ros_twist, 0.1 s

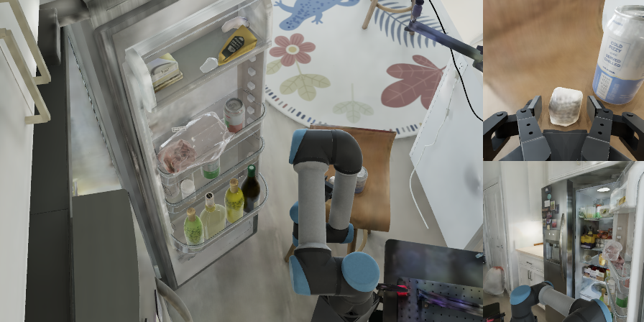R 394 -338 617, 21 -86 -46, -97 -24 0, 56. Camera -283 703 2588, 42 -35 -84, -65 -76 0

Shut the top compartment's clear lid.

twist: {linear: {x: -0.003, y: 0.017, z: 0.015}, angular: {x: 0.00, y: 0.00, z: 0.00}}
gripper: {position: 0.056}
